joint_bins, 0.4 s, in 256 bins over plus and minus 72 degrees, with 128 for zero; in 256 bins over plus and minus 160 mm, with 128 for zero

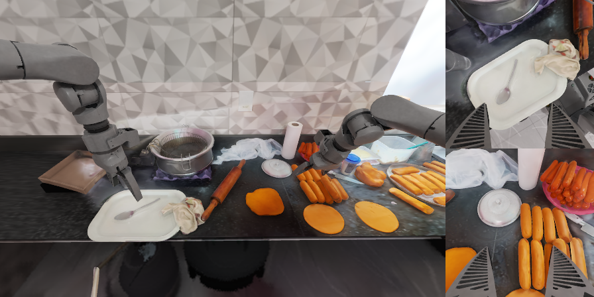R joints 20 -66 -72 -88 112 -59 -34, 643 -353 100, 44 3 -90, 7 -100 0, 119. L joints -73 56 129 -92 -92 78 -15, 493 352 164, 2 -1 -100, -52 -85 0, 119. Base. Camera 51 26 620, 84 -1 -55, -1 -100 0

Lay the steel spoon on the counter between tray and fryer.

128 128 128 128 128 128 128 252 128 128 128 128 128 128 128 254 144 128 128
